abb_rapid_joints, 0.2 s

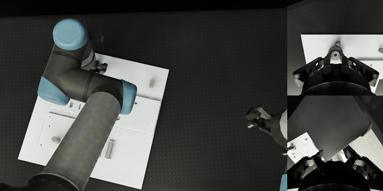R joints -204 -116 116 -89 -89 18, 331 -244 318, -1 2 -100, -67 -74 -1, 85. L joints -199 -64 107 -133 -90 -3, 588 189 50, 1 0 -100, -28 -96 0, 31. Camera 246 34 1099, 24 -1 -97, -5 -100 0
T_ROB_R: MoveAbsJ [-203.8,-116.2,115.8,-88.7,-89.0,18.5], vmax, fine, tool0;
T_ROB_R: g_MoveTo 84.9;
T_ROB_L: MoveAbsJ [-199.4,-63.8,106.7,-133.1,-89.8,-3.1], vmax, fine, tool0;
T_ROB_L: g_MoveTo 30.8;

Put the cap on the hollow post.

T_ROB_L: MoveAbsJ [-199.3,-63.5,106.8,-133.4,-89.8,-3.1], vmax, fine, tool0;
T_ROB_L: g_MoveTo 0.0;
